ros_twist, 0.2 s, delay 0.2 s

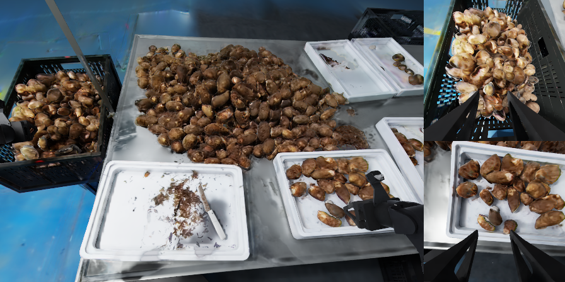R 303 -683 143, 39 -1 -92, 9 -99 5, 58. L 657 354 75, 68 2 -73, 8 -100 5, 49. Camera 185 -206 714, 53 -11 -84, -8 -99 8

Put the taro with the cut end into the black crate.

right_twist: {linear: {x: 0.000, y: 0.000, z: 0.000}, angular: {x: 0.00, y: 0.00, z: 0.00}}
right_gripper: {position: 0.059}
left_twist: {linear: {x: -0.039, y: -0.007, z: 0.036}, angular: {x: 0.00, y: 0.04, z: 0.03}}
left_gripper: {position: 0.050}
